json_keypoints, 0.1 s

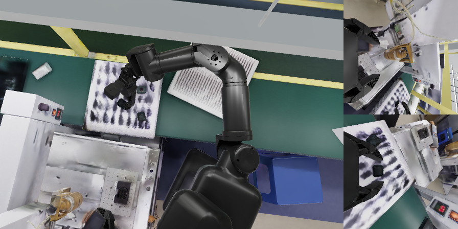R 504 -234 76, 13 55 -83, 98 -22 0, 69. L 358 211 208, 79 -17 -60, -19 -98 2, 94. Camera 193 -147 1158, 7 -14 -99, -89 -45 0
{"right": {"points": [488.3, -299.4, 175.3, 459.9, -224.0, 75.9, 547.1, -243.8, 76.1]}, "left": {"points": [263.5, 231.3, 279.9, 346.7, 155.4, 209.3, 368.9, 267.6, 207.5]}}

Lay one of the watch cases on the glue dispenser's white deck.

{"right": {"points": [487.0, -299.9, 162.2, 458.9, -224.7, 62.6, 545.3, -244.3, 62.8]}}
